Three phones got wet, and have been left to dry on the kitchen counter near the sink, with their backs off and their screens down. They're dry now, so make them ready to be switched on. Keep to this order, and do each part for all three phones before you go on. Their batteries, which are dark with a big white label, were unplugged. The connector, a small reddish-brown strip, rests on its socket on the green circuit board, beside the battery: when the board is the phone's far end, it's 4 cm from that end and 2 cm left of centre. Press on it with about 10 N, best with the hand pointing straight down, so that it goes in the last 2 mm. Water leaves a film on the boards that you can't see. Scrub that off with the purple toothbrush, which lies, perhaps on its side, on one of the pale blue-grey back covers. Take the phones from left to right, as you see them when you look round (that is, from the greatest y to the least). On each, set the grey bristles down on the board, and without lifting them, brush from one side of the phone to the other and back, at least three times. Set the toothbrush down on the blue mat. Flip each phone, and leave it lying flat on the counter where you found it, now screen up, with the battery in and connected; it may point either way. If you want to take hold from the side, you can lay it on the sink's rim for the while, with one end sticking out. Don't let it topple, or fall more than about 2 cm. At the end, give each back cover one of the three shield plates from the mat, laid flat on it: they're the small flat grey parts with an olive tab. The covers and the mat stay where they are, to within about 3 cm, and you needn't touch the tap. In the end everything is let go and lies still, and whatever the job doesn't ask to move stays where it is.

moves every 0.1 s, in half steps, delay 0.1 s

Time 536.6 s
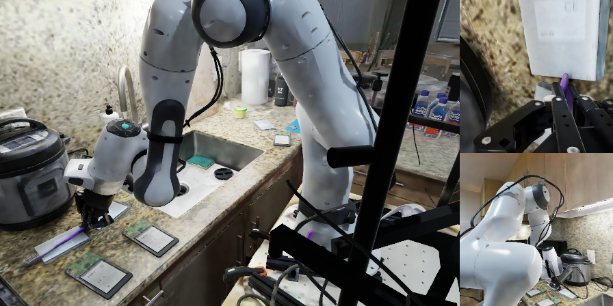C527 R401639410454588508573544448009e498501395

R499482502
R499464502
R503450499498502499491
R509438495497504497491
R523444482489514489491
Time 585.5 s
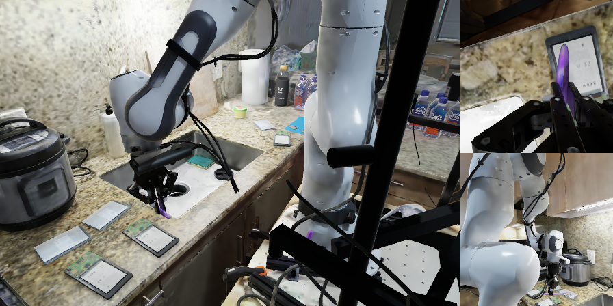C527 R454623412513598489420504441012e533480405

R497502742493536495490e455524576
R521502759492540494490e460528589
R547504768492542494490e469532600
R576504776491544496490e481536611
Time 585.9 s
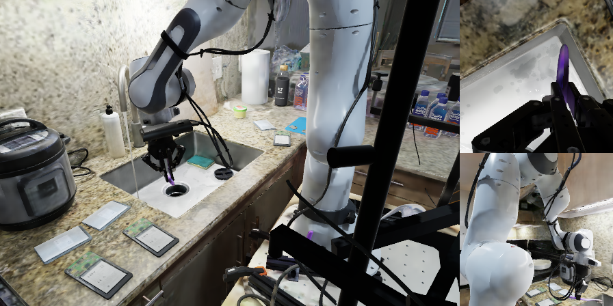C527 R455622449513598484409506460012e528483415

R558506692493530497490e488528584
R582506691492530499490e499530589
R607504693490532498490e512534594
R649502717489538500490e531538607
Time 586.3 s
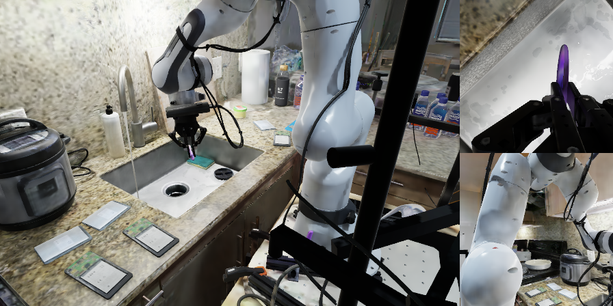C527 R469622484512597479402508480012e528487428

R621502666490528502490e527530585
R645506666491530505490e541534589
R664508652491532505490e550536586
R695506654491536505490e567540589
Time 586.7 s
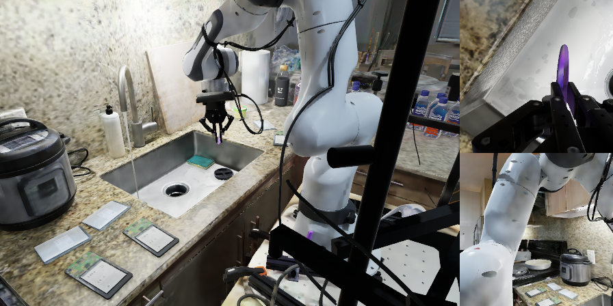C527 R492622512508596474400509499012e533491441

R724504649491536505490e580542588
R732506629491536505490e589542583
R717506603491532507490e587542572
R687508577492526508490e580538558
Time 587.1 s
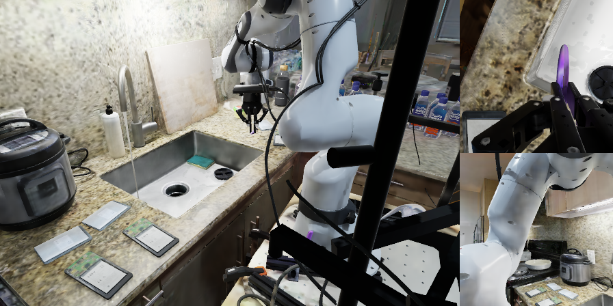C527 R528622532503595469402509520012e544496452

R650506555494520508490e568534544
R609506540497514507490e554526532
R565504525498508506490e538520523
R525502517e522512514
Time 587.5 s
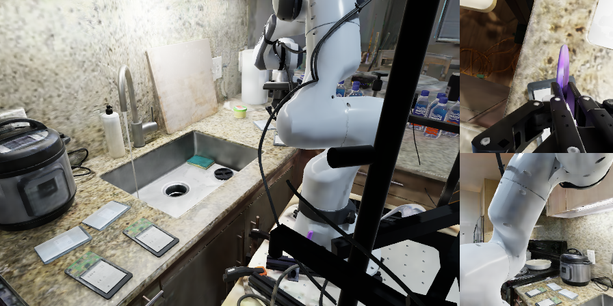C527 R554623540497594466406509533012e553500458

R498502510499498506490
R488500508499496506490
R487500505502496505490
R491500505502496505490
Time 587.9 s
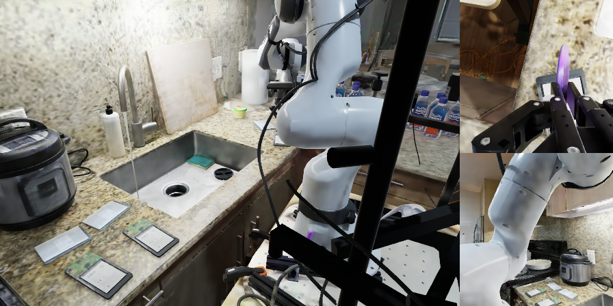C527 R556623541496594466406509534012e555501459

R494500504502496505490
R498500506
R500500504
R503502503
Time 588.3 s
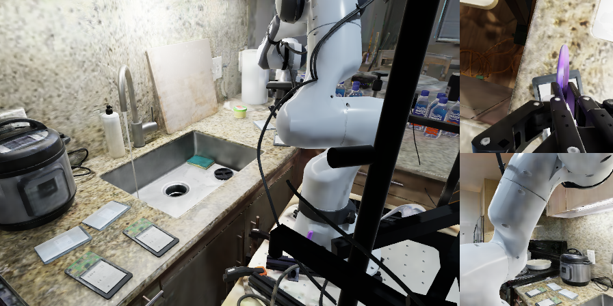C527 R555623541495594466406507533012e555501459

hold
hold
R497502503
R497502503
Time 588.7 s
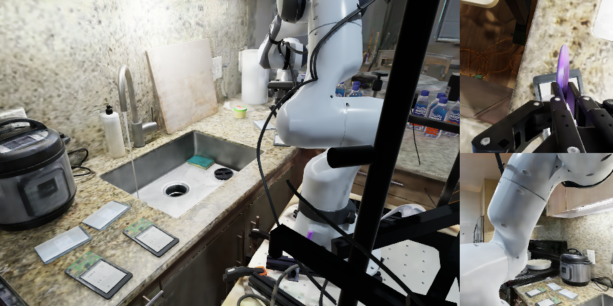C527 R556622542495594466406506533012e556501459

hold
hold
hold
hold
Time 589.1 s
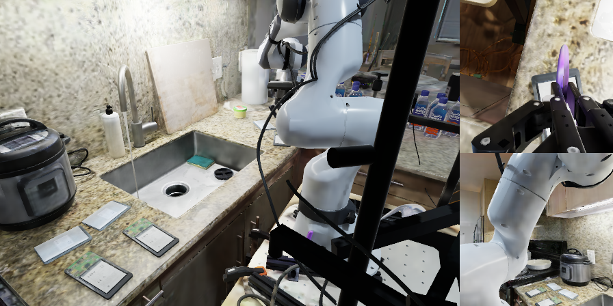C527 R555623542495594466406506532012e556501459

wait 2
R499510493
R498522488
R496528483
R496530479
R495526481
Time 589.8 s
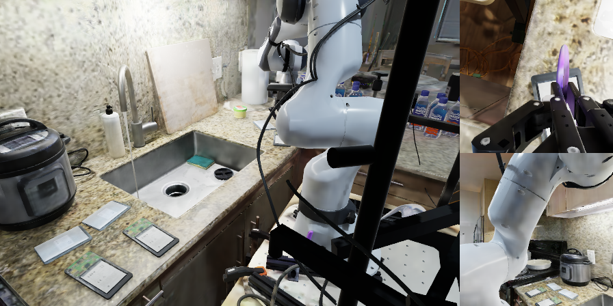C527 R555625542495594467406506533012e556502460

R495520485
R496516490
R495514491
R495512491
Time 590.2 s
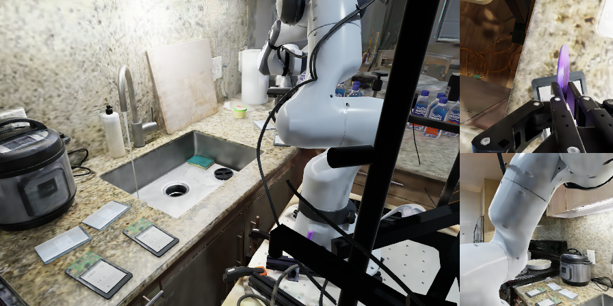C527 R555628541495594467406506533012e556502461

R496514490
R496514490
R496514490
R496516490499492502490
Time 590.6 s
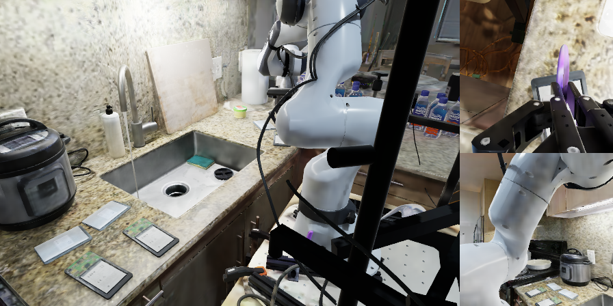C527 R555629541495594467406506533012e556503461

R496516490500486504490
R496514490501458513490
R496512490501434522490
R496510490502432525490
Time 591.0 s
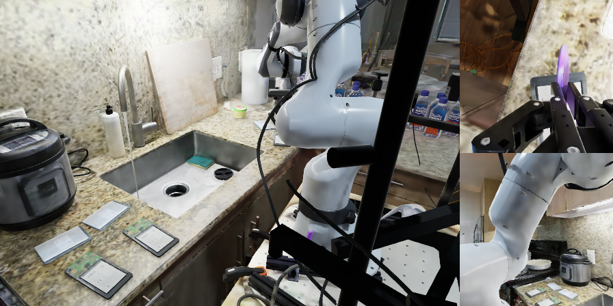C527 R555630541496594467402503522012e556503461

R499508491502438525490
R501506492502474512490
R503506493500506500490
R501504492497542486490
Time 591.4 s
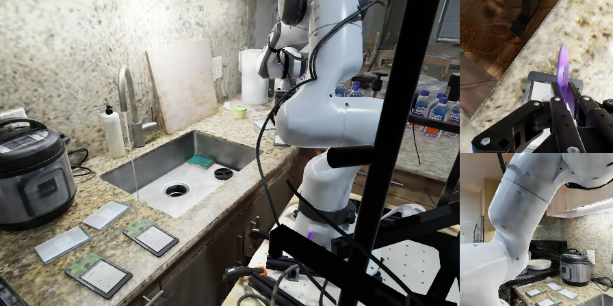C527 R555631541495594466400494497012e557503462

R499504491497570477490
R499504491496574474490
R498504490497568477490
R492504492498532490490
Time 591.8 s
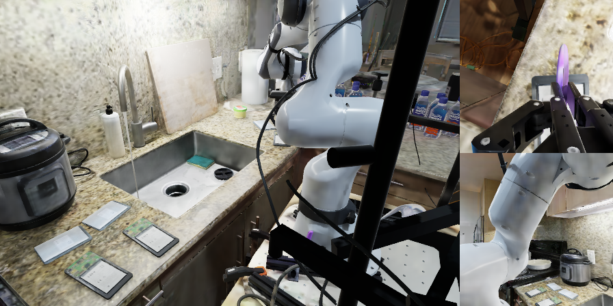C527 R556632541496594466403504523012e557504462

R491504492499500502490
R492502492502464516490
R492502492502436527490
R494504493504432528490
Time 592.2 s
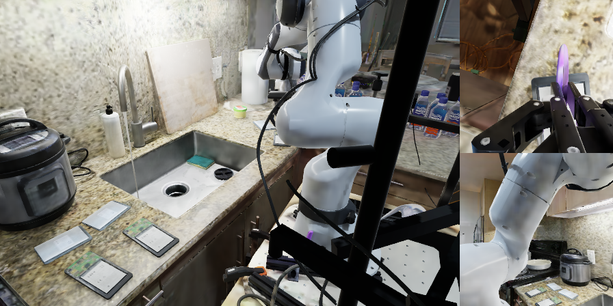C527 R555632540496594466402504521012e556504462

R497504492502438525490
R501504492502474512490
R501504492500506500490
R501504492497544486490
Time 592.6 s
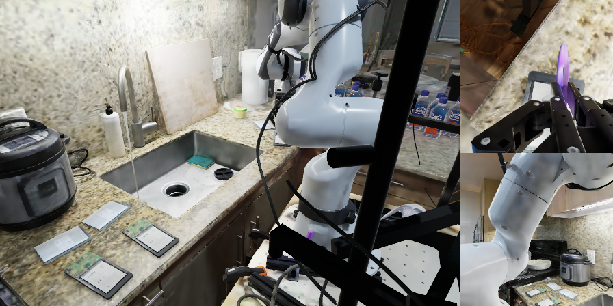C527 R555632541496594466400494496012e557504462

R499504491497570477490
R499504491496574474490
R497504492496568479490
R492502492498532490490
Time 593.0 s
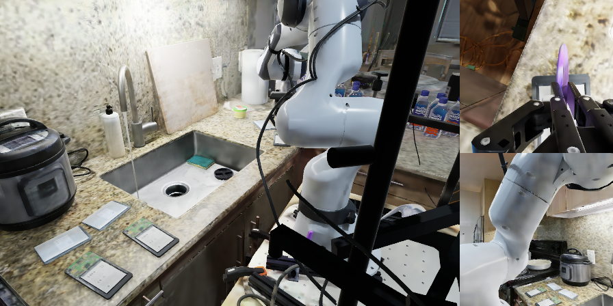C527 R556633541496594466403504523012e557504462

R491502492499500502490
R492502492502464516490
R494502493502436525490
R494502493504432528490
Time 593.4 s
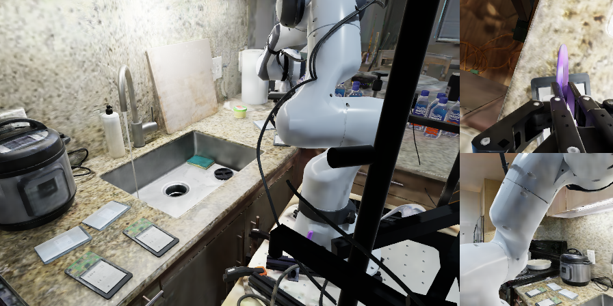C527 R555633540496594466402504521012e556504462

R497502492502438525490
R501504492502474512490
R503504493500506500490
R501504492497542486490
